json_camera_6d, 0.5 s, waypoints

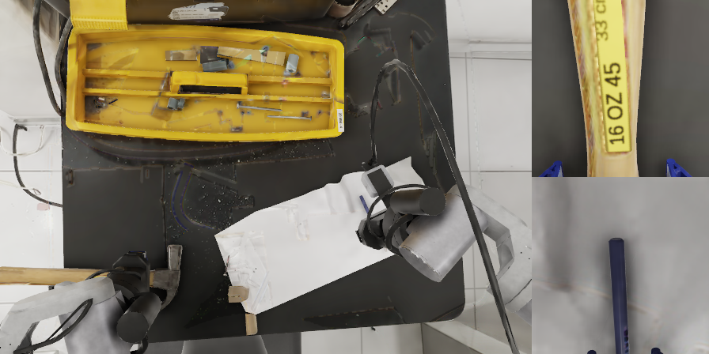R 212 88 856, -13 1 99, 90 -41 13, 29. L -221 184 797, -12 0 99, 4 -100 1, 55. Camera 847, 11 -6 -99
{"right": {"position": [0.212, 0.088, 0.856], "rotation": [-0.408, -0.912, -0.045, 0.903, -0.410, 0.127], "gripper": 0.029}, "left": {"position": [-0.221, 0.184, 0.797], "rotation": [-0.992, -0.039, -0.118, 0.038, -0.999, 0.009], "gripper": 0.055}}

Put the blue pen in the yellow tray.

{"right": {"position": [0.211, 0.089, 0.860], "rotation": [-0.409, -0.911, -0.045, 0.902, -0.412, 0.127], "gripper": 0.030}, "left": {"position": [-0.221, 0.184, 0.797], "rotation": [-0.992, -0.039, -0.118, 0.038, -0.999, 0.009], "gripper": 0.056}}
